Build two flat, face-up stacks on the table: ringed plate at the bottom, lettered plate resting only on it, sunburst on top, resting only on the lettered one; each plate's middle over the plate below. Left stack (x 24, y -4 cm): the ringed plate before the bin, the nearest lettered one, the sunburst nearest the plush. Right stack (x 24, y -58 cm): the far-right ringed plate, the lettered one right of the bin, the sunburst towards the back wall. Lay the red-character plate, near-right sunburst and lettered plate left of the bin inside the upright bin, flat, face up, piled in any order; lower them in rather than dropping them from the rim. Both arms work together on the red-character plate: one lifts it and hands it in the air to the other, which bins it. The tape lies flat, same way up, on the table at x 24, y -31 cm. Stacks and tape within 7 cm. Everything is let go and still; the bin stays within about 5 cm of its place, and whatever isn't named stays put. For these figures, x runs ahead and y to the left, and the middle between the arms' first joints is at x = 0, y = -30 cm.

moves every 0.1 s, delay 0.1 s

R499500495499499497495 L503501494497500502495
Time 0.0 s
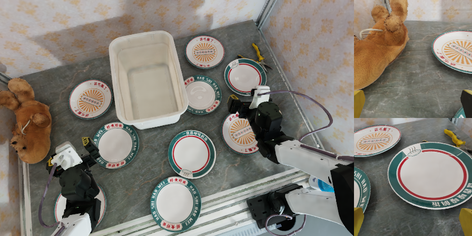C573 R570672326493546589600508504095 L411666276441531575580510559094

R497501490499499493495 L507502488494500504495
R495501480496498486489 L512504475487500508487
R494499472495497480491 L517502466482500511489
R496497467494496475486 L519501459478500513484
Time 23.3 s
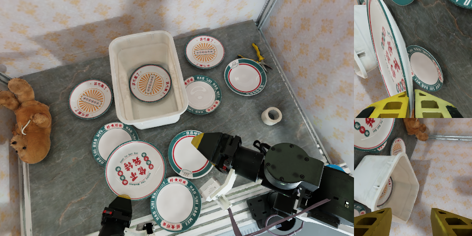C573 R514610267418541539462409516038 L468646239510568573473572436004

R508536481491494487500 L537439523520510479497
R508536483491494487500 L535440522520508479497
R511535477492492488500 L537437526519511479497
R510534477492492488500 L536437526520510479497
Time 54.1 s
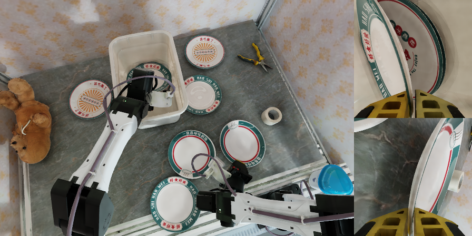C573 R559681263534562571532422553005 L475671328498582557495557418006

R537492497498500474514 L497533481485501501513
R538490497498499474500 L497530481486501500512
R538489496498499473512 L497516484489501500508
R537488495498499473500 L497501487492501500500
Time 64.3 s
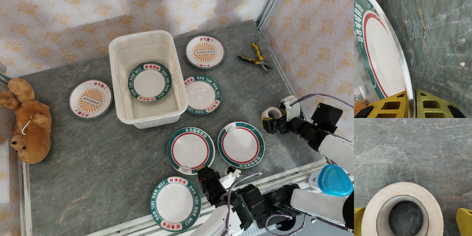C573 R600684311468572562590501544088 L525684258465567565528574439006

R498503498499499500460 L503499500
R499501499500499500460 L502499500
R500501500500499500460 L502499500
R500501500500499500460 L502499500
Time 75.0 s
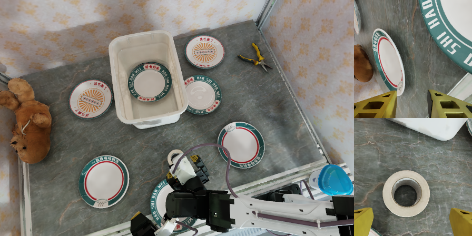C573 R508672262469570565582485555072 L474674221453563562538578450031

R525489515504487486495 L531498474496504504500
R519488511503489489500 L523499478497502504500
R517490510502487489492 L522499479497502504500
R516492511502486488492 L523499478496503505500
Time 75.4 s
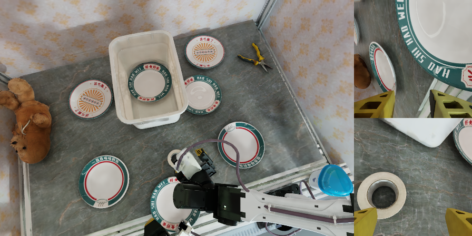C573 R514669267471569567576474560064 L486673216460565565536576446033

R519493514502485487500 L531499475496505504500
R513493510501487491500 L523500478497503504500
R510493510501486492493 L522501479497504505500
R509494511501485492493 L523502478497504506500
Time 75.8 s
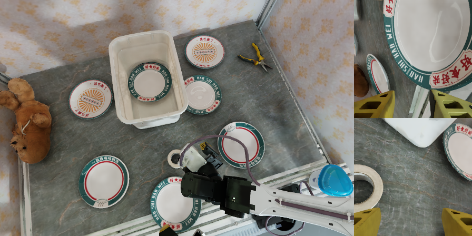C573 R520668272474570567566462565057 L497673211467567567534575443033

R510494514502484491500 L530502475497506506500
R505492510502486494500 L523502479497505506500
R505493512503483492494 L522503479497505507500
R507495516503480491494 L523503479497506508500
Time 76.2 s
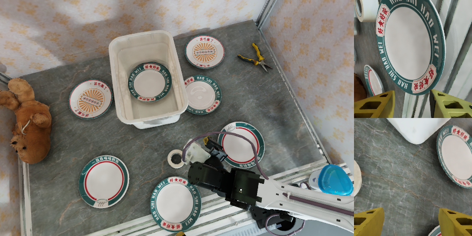C573 R524668277475570567556454569052 L508673207473568568533573440034

R505495514502483493500 L518504481497505508500
R504495515504481492494 L507504486497503508500
R502496516505478490494 L495504492498501509500
R506498520506475488494 L493504494498500509500
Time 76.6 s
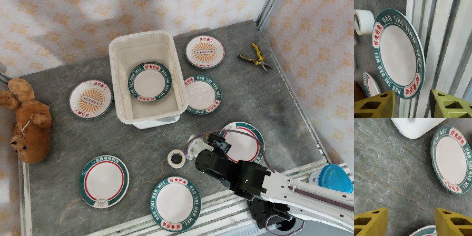C573 R529670283476571566539445574043 L515673204477569569530572438034

R508498524507475487500 L493504494498500509500
R505497524507473487500 L493504494498500509500
R503496524508472488500 L493504494498499508500
R503496524508471488500 L494504495499499507500
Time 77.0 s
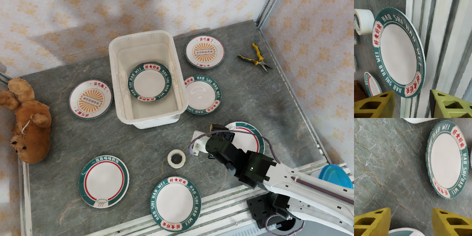C573 R536673292477572566516436575040 L514673203475568568528573437034

R503498523508472488500 L496502496499500505500
R497496516506476491500 L497501497
R495497513505478493500
R496498512504480494500
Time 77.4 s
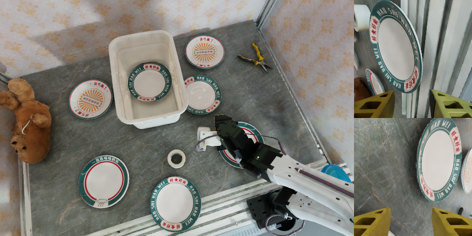C573 R540673299475571566493431572040 L513674202472568568524573437034

R498499513504482495500
R498499511504483495500
R494498506503486498500
R493497505502487499500
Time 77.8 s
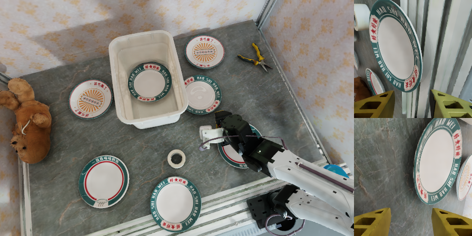C573 R542674303475571566480430568040 L513674202471568567524573436034

R493497505502488500500
R495498506502489500500
R496497507502489500500
R496497507502489500500
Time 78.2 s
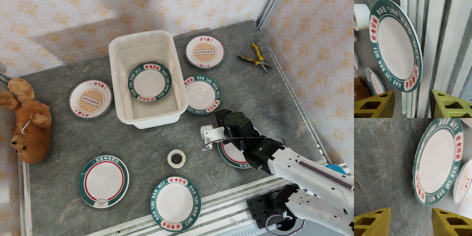C573 R543675304474571565474430566040 L513674202471568567524573436034

R494497505502490501500
R491496502501492502500
R490495500501493503500
R490495500501494504500
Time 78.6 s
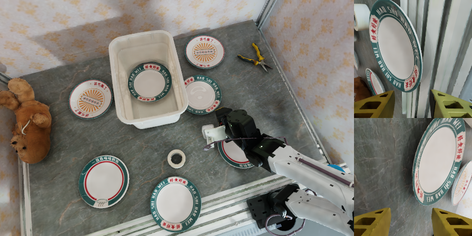C573 R544675306474571565470430564040 L513674202471568567524573436034

R491495500500494504500
R491495500500494504500
R492496500500495504500
R494495501501497503500
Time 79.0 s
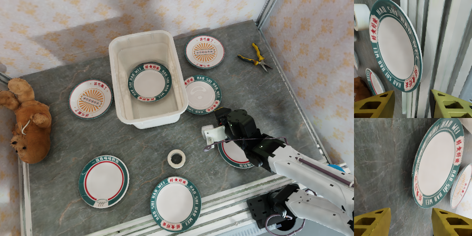C573 R543675305470571564468429563040 L513674202471568567524573436034

R496496501501498503500
R498497501
R500498501
hold
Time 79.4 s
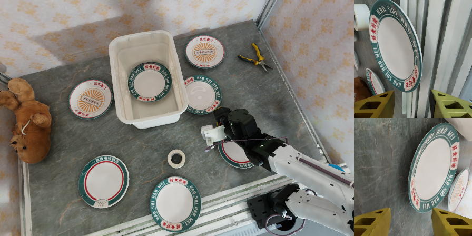C573 R541675305467570564469428562040 L513674202471568567524573436034

hold
hold
R499505504 L499507506
R497511509 L498515512
R496517514 L496522518
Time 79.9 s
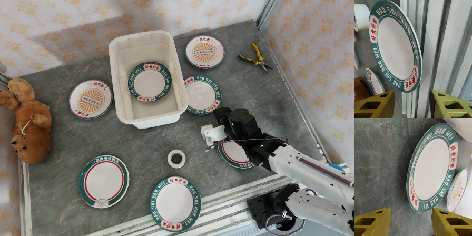C573 R541674306467569564469428562040 L513674202472568567524573436034

R495522517 L494525523
R492517519 L494523526
R489511523 L495520527
R487506525 L496516526
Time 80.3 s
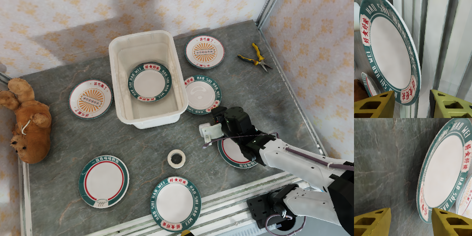C573 R540683310469571563468430564040 L510681208470568567523573436034

R487504526 L496513526
R487501526 L499507519501501497500
R487500525 L501503512501501496500
R490499519 L503499506501501496466
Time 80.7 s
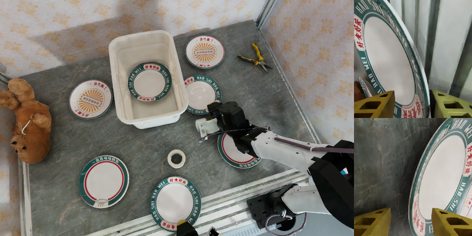C573 R537685316468571563469429563040 L508685213470568567522573435034

R493499512 L501497505501500496466
R495499507 L500497505501499497485
R495499506 L499499503499499497494
R496499506 L499499502499498497494
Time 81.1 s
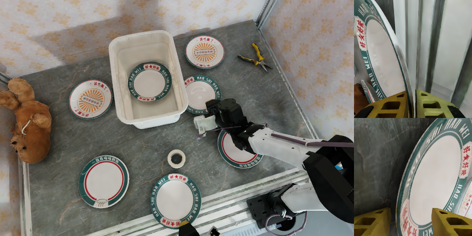C573 R536685318468570564469429563040 L509685214471567569521575437006

R496499505 L499499502499498497495
R498500503500500500460 L500500501498498497495
R499501501500501499460 L500500500498498497495
R499500501500501499483
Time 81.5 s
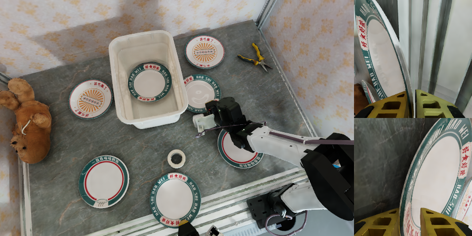C573 R535684319467569564469428562012 L509684215472567569523574437006

R502504497498501498495 L500502498
R506509493496501497500 L500503498
R505510493496501497500 L500503498
R505509493496501497500 L500502498
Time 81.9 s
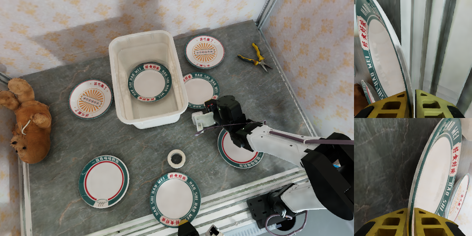C573 R534682321466567566470426560005 L509684215472567569523574437006

R505509493496500498496 L499494499503500501495
R506509494496501498496 L498487499506500502495
R505502494500501499496 L492473501511500503495
R505495493503500501496 L485460504514499505495
R506493494504500501496 L486459504514500506496
R513478493508501503496 L480450506514500506500
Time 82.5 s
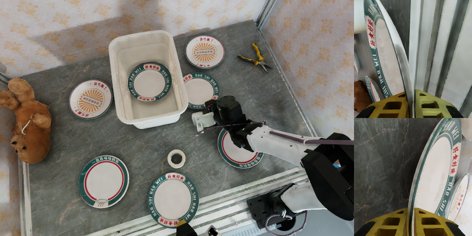C573 R535683320466566566471425560005 L507681215470565570525576440004

R517463494512500505496 L476438511517503507500
R517458496513500505496 L480442512516504507500
R513456503513500506496 L484453512515505508497
R504455510514499507496 L488466512515506511497
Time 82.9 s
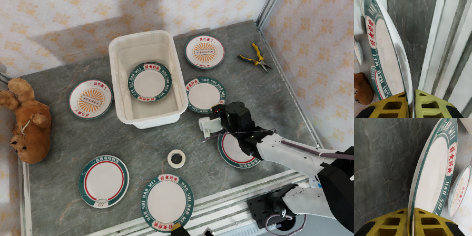C573 R543681315469567567470426560005 L502673214468564570530577444004

R498453512515498508496 L492472511514507511497
R495451514517498509496 L493473511514507510497
R494450515518498509496 L494473511514508510497
R493448517519498510496 L495475511513507509497
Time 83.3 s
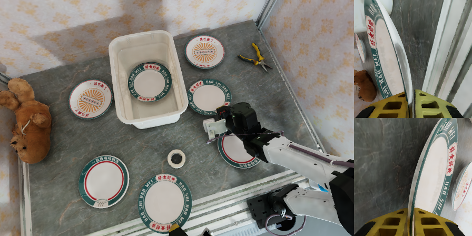C573 R545680313470569566469428562005 L501671215467561572528579445004

R493446518519498510496 L496477511511506508497
R493444519520498511496 L497481510509505507497
R491447520519498510496 L498485508507504506497
R489450520519498510496 L500488506505503504497
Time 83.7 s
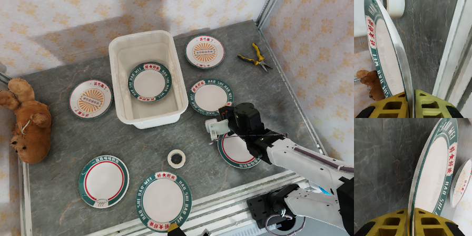C573 R547678313470568566470427561005 L500668216467555576522583449004

R488453519518497510496 L501492503503502503497
R488453520518498510496 L501496501
R488452520519498510496
R488452521519498510496 L500502499
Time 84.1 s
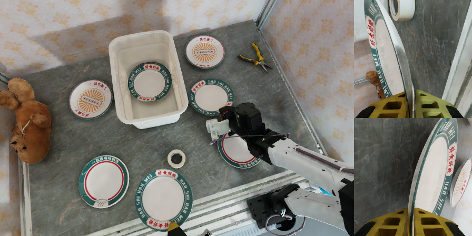C573 R547677312469568566470427561005 L500665217467551579518586452004

R488454520518498509496 L500503499
R489460519516499509496 L500503499
R490468518514499507496 L500503499
R492473516512500506496 L500503499
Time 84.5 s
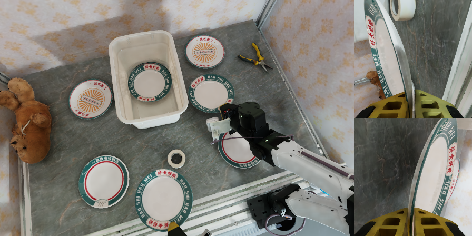C573 R546672314465563570472422556005 L500665217467551579518586452004

R493477515511500505496 L500503499
R494480513509500505496 L500503499
R495483511508500504496 L500503499
R496487508506500503496 L500503499
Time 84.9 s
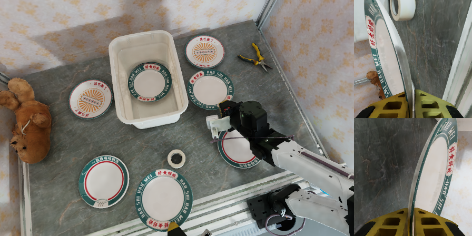C573 R544668316463557573474418551005 L500665217467551579518586452004

R497491505504500502496 L500502499
R498495503 L500502499
R499498501 L500502500
L500502500
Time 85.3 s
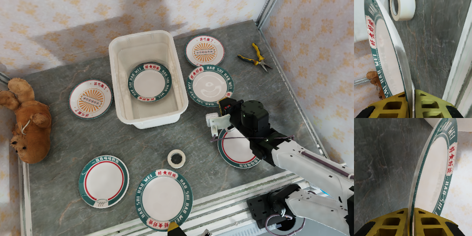C573 R544666317462554575476416548005 L500665217467551579518586452004

L500502500
L500502500
hold
hold
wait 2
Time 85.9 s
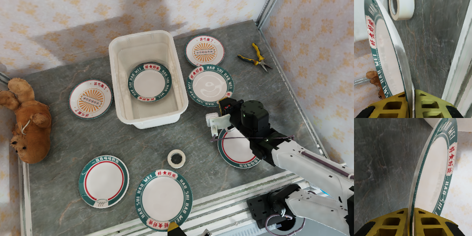C573 R544666317462554575476416548005 L500665217467551579518586452004

hold
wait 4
R505501490499503499496 L490499504500499500497
R509501479500506498496 L480498509499497499497
R516502466499511497496 L468497514499495498497
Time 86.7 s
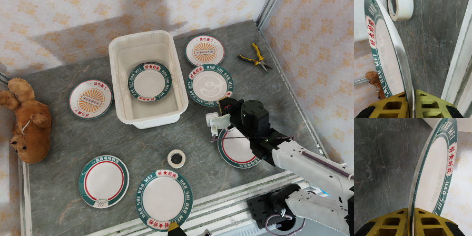C573 R544664317462552577477415546005 L499666218466551579517586452004

R522510455498514496496 L460492518499493496497
R528520451494517494496 L460489518499493494497
R533526451492520492496 L461492517499494494497
R537527451492523491496 L461495518499494495497
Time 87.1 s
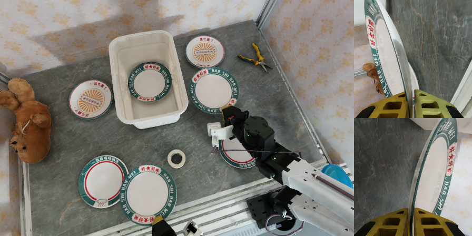C573 R545659304468548581481412544005 L485665223460553575523585452004

R539525451493524491496 L461497519499494495497
R543527452493525490496 L462499520500495495497
R547528453493525489496 L464500520500496495497
R551530453493526487496 L465501520501497496497
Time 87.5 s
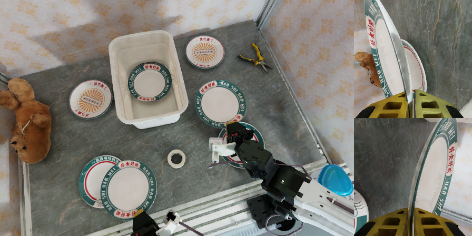C573 R548659291477550584488413548005 L471666227454557568530582451004

R554531453494525485496 L467501522503498496497
R557530454496524484496 L468502523504499496497
R559523457499523484496 L469502524505499496497
R560518461502524485496 L473505525505499496497
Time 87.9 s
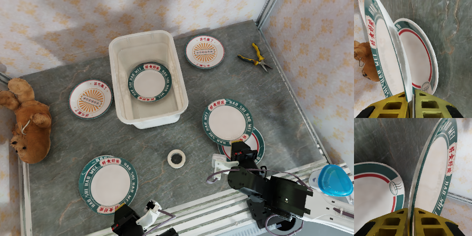C573 R553665277487557581491418557005 L458668230450560562535580451004

R560515466505524484496 L477508525506499496497
R556507481508520484496 L490504521507501496497
R553506494511518484496 L501508519508503496497
R547505503512514485496 L509511518509502494497
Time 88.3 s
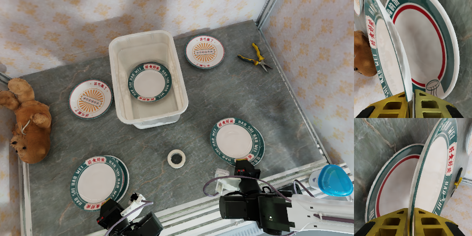C573 R560673264501564577500423564005 L447673233447562557537578449004

R541509506512509483496 L509515516510501494497
R538510507511504481496 L508515514510500494497
R537505508511501481496 L510507513510500494497
R536500508511500480496 L510500514511500493497
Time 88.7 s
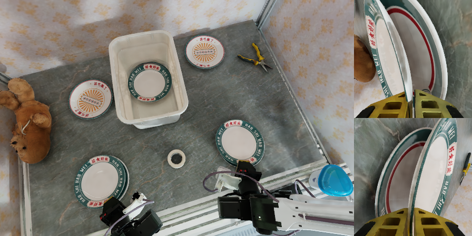C573 R561678264507564577507423563005 L447679233448563558535578448004

R536496508511499480514 L510495514511499493514
R536494508510499479500 L509495512510499493500
R537494508510498478500 L507495511509499494500
R538495507509498478490 L508497509508499494491
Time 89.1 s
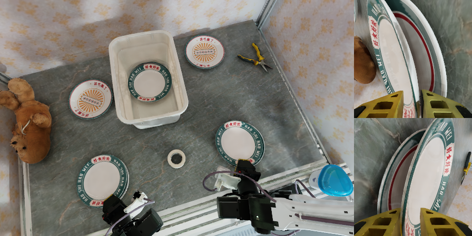C573 R561678264507562578509422562018 L448679235448561560535579450017

R536494507508499479490 L507497508507499494491
R530492506507499481495 L505498507506499495495
R523491504505499484500 L504499504504499496500
R519492503504499487500 L502499502503500497500
